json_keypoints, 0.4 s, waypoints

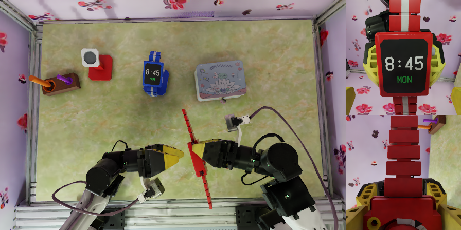R 277 -40 309, 25 95 -17, 3 -19 -98, 66. L 251 9 301, 7 -98 17, 4 -16 -99, 92. Camera 307 20 862, 9 0 -100, -2 -100 0
{"right": {"points": [247.0, -154.6, 330.0, 275.7, -32.3, 351.2, 278.0, -48.3, 266.8]}, "left": {"points": [242.1, 126.6, 281.0, 252.9, -0.6, 245.5, 248.9, 17.9, 356.4]}}

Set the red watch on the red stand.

{"right": {"points": [247.0, -154.6, 330.0, 275.9, -33.5, 344.6, 277.8, -47.1, 273.4]}, "left": {"points": [251.9, 85.4, 282.2, 253.5, -43.3, 250.8, 248.9, -21.1, 361.0]}}
